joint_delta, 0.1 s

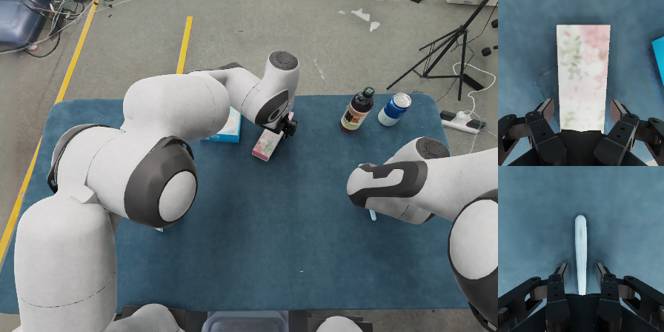R joints -15 16 0 -149 1 166 111, 411 -368 21, -1 0 -100, -12 99 0, 38. L joints -10 48 -20 -90 21 134 122, 622 -62 32, 0 0 -100, 43 90 0, 76. Camera 148 -15 866, 38 3 -93, 6 -100 -1

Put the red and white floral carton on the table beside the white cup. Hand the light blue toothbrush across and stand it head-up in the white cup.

R501500500500500500500462 L500500500500499500500478
